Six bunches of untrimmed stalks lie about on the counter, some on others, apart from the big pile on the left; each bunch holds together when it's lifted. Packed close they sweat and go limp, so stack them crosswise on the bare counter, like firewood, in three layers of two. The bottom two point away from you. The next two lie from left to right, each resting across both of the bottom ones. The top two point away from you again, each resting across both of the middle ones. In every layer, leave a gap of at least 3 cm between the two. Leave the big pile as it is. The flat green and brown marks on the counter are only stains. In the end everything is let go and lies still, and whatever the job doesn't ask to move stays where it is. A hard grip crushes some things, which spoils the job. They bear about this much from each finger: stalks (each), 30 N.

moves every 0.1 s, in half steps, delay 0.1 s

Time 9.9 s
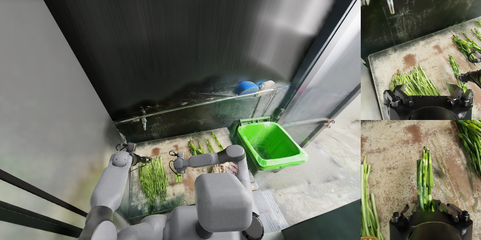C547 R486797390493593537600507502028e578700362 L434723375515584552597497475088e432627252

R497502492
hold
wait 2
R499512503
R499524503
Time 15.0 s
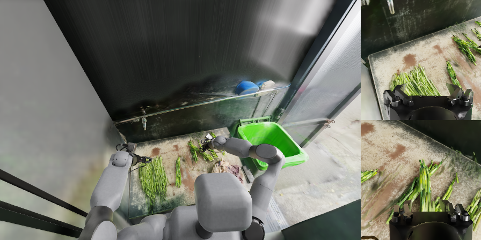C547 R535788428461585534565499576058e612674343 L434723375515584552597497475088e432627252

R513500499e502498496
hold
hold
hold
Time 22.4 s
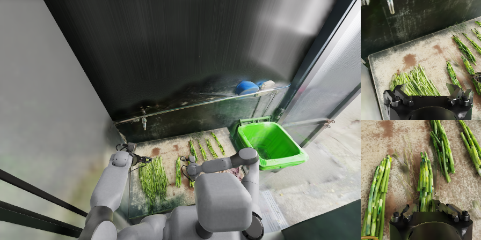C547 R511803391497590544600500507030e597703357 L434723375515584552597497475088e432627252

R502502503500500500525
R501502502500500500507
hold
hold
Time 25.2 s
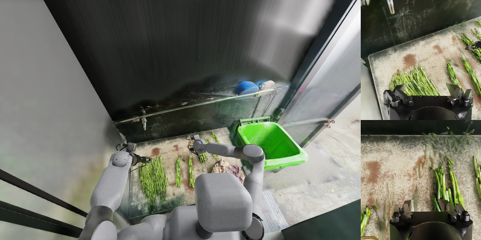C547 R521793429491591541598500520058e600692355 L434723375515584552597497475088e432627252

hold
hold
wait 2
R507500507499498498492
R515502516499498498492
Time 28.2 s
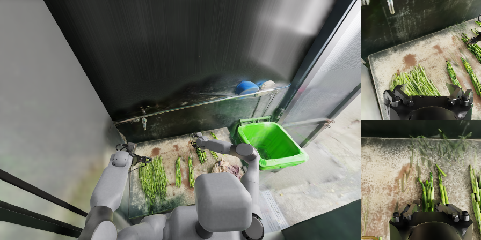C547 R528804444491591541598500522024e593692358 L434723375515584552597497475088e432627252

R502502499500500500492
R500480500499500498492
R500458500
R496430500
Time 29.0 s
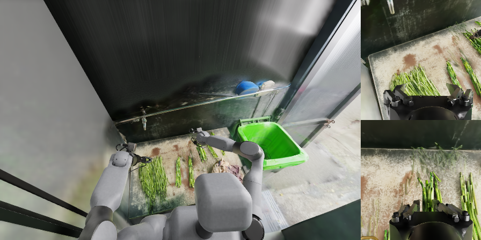C547 R528784441493591540598499521024e596683355 L434723375515584552597497475088e432627252

R492482495
R500502496
hold
hold
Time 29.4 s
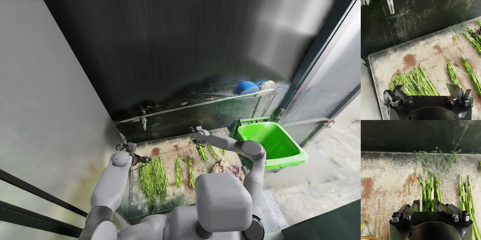C547 R527782441492591541598499521024e596680354 L434723375515584552597497475088e432627252

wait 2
R492498498503498501490e500500500
R472496497506490501490e497496499
R444494491509476503490e491492501
R417492482512462504490e486486500
R400494462512452504490e481484500
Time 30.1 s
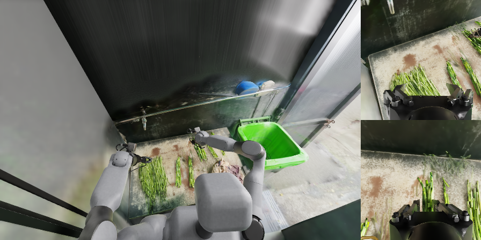C547 R518781439484588544593499536024e595679354 L434723375515584552597497475088e432627252

R386496440511444502490e478482500
R379502416510436501490e477480501
R381508389507430500490e476478499
R396518365503428498490e476476499
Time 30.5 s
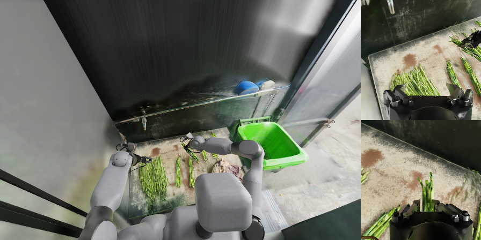C547 R493781424463585539568496573024e591675354 L434723375515584552597497475088e432627252

R418524346498426494490e476476496
R443532337495428492490e477478498
R468532342494434490490e479480497
R491532356492442488490e482482497
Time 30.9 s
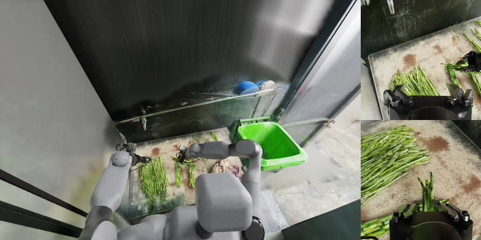C547 R481786396454587518528495596024e587671353 L434723375515584552597497475088e432627252

R505526378492452488490e483484496
R511520410494464490490e487488499
R509512447497478495490e492494498
R503504479499492498490e497496499
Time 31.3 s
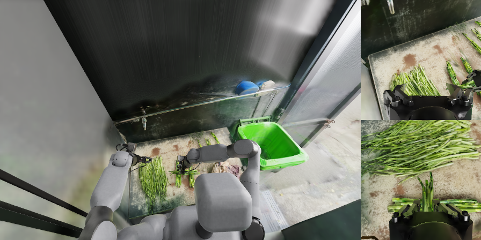C547 R482791374458591500498499600024e584669353 L434723375515584552597497475088e432627252

R501502494
hold
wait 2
R499512498
R499524498
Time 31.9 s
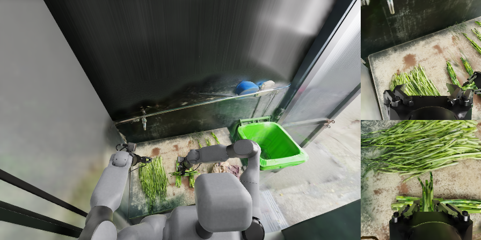C547 R482792372458591498495500600024e583669353 L434723375515584552597497475088e432627252

R499530498
R500520500
R499510503
R499506506
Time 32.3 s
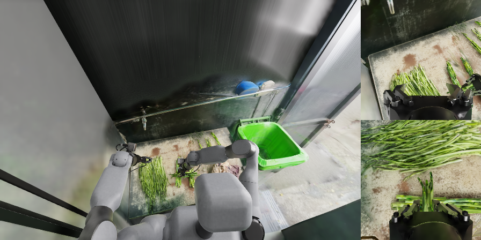C547 R482796372458591498495500600024e582671354 L434723375515584552597497475088e432627252

R499504503500498500535
R499502503500498500535
R499502503500500500527
R500502500500500500509
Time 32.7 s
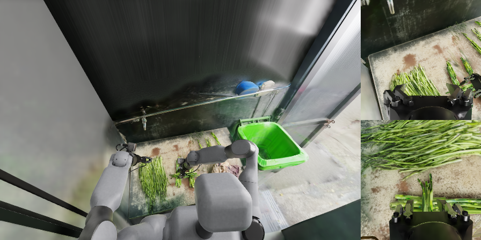C547 R482796372458591498495500600056e582671354 L434723375515584552597497475088e432627252

hold
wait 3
R503474501
R508448502
R514412503
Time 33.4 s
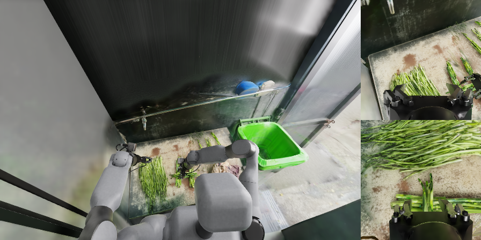C547 R483794372459591498495500600057e583669353 L434723375515584552597497475088e432627252

R517396501
R508432502
R502478499
R503502493
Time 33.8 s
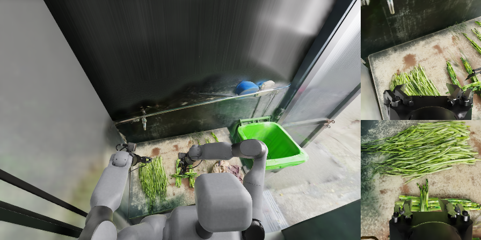C547 R485779373458591498495499600057e588661348 L434723375515584552597497475088e432627252

hold
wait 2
R499498506499504503500e504502500
R497496528502516506500e510506501
R496494560502530511500e516510502
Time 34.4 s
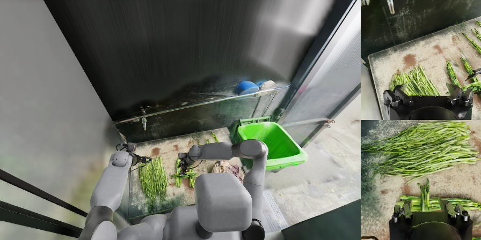C547 R485779375456590500500499600057e589662348 L434723375515584552597497475088e432627252

R504494588501542513500e523516502
R521496617504556514500e530520502
R544500636504566514500e534524502
R573508639502572511500e536526501
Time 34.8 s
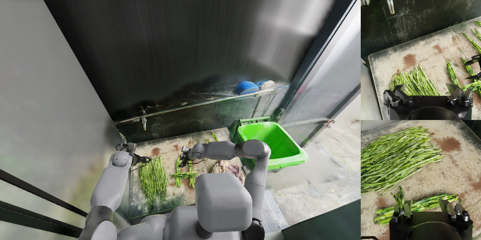C547 R488778396451585520537500593057e595665348 L434723375515584552597497475088e432627252

R605518637499576506500e538528499
R628530622496578500500e537528498
R646538601493576497500e534528497
R651542572491570494500e533526496
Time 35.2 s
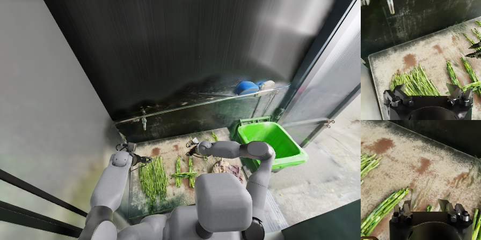C547 R514784421468586540581503558057e602671348 L434723375515584552597497475088e432627252

R646544546489562490500e530522495
R627540523489550490500e524520496
R596530509490538492500e518514495
R558516505495522496500e511508498
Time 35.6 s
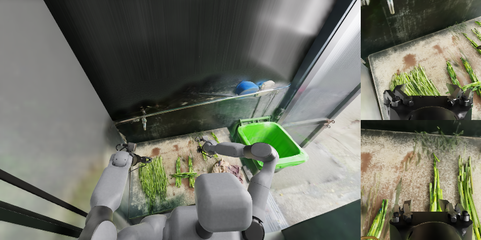C547 R540792426490591541597500524057e607674347 L434723375515584552597497475088e432627252

R522504505499508498500e504502500
R507500503
hold
hold
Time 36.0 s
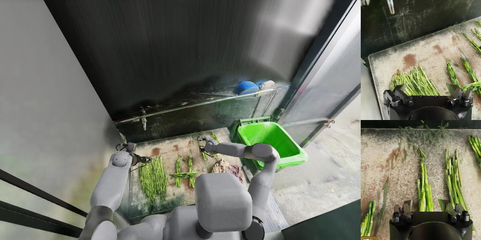C547 R542793427492591541598500521057e607676347 L434723375515584552597497475088e432627252

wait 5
R500510507
R500520512502498499500
R500526514
R500516507
R501516509
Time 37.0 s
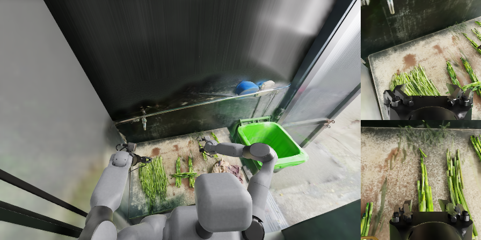C547 R542797428492591541598499521057e606678349 L434723375515584552597497475088e432627252

R499522513
R498524511
R498524511
R499524513
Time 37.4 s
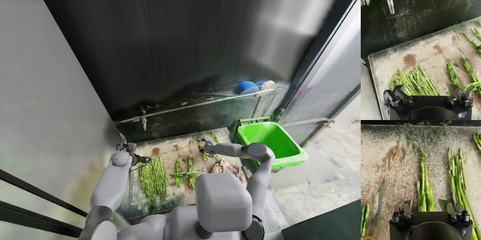C547 R542800430492591541598499521057e604680350 L434723375515584552597497475088e432627252

R500522512
R502512506500498500494
R500502504500498500494
R501500502500500500487
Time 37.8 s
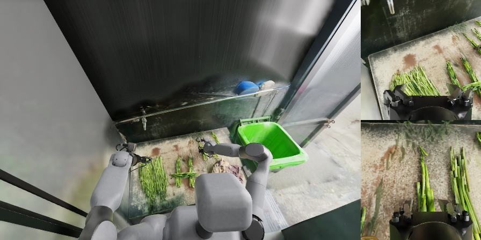C547 R542804432491591541598499522053e603682352 L434723375515584552597497475088e432627252

R501500502500500500487
R500500500500500500487
R500500500500500500487
R500500500500500500487
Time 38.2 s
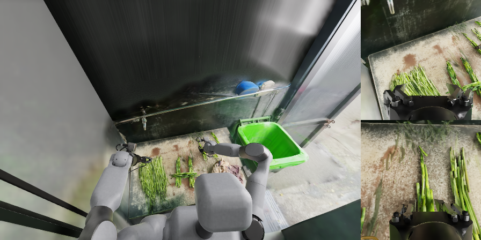C547 R542803432491591541598499522039e603682352 L434723375515584552597497475088e432627252

R500502500500500500487
R500500500500500500487
R499500498501500502487
R499500498501500502487
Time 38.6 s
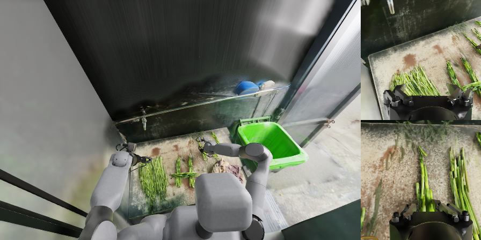C547 R542803432491591541598499522027e603682352 L434723375515584552597497475088e432627252

R499500498500500500487
R500500500500500500494
R500500500500500500494
R502482499500500500494
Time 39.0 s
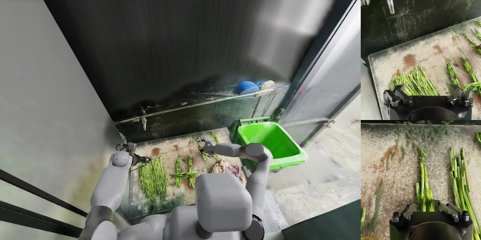C547 R542804432491591542598500522026e603682351 L434723375515584552597497475088e432627252

R500462500500500500504
R498438501
R493424500
R488420496
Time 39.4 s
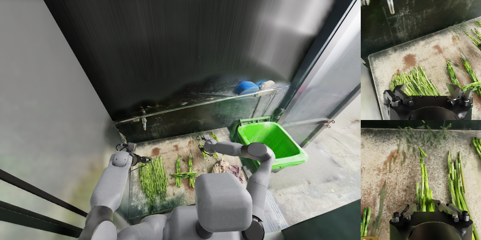C547 R541794431491591541598500522026e604677349 L434723375515584552597497475088e432627252

R483420492
R488452493
R496482500
hold
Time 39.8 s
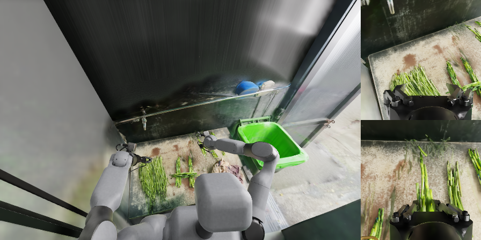C547 R539783430491590542598500522026e605671346 L434723375515584552597497475088e432627252

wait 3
R497500502500498500500e500500500
R482496509504492502500e495500503
R457492518510482505500e489498505
R436488522513472506500e484498508
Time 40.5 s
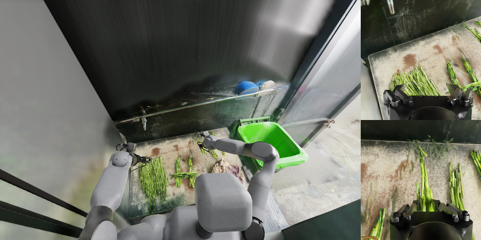C547 R535783432487589544596500528027e604671347 L434723375515584552597497475088e432627252

R419486519516462506500e478498510
R407486510516456506500e474498512
R397490495513450506500e473500513
R393494478509442503500e468500513
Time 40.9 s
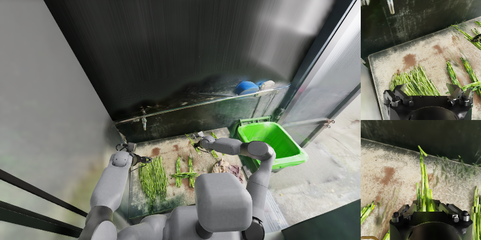C547 R516780433468583545582500557027e600671349 L434723375515584552597497475088e432627252

R400502460507438500500e468500513
R411510443506438498500e467500512
R424520426501438494500e467500512
R443528415498438489500e467500512
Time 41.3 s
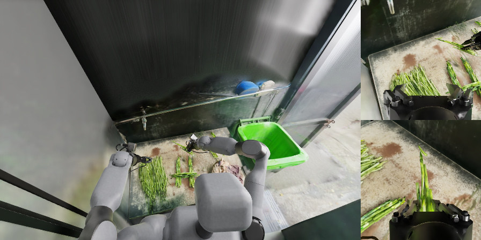C547 R497783421452583529548497588027e593671351 L434723375515584552597497475088e432627252

R465530416497442488500e469500511
R486532419494448487500e472500508
R498530427493454485500e475502506
R508526442495464484500e480502506
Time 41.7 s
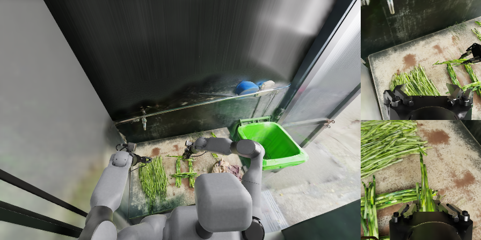C547 R493789404453588507510498600027e588671353 L434723375515584552597497475088e432627252

R509518459495474489500e484502505
R505510475496484493500e489500502
R502504492499494498500e496500500
hold
